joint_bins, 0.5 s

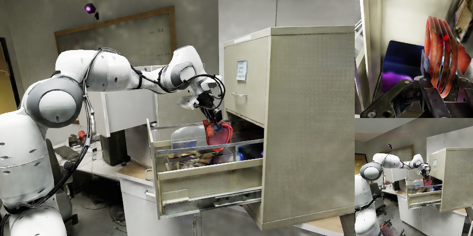R joints -19 1 0 -97 -8 121 19, 618 -242 416, 33 -25 -91, 58 82 -1, 24. Camera -174 -568 662, 81 54 -24, 54 -84 -6

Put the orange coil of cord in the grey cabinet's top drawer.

129 125 127 133 132 121 120 0
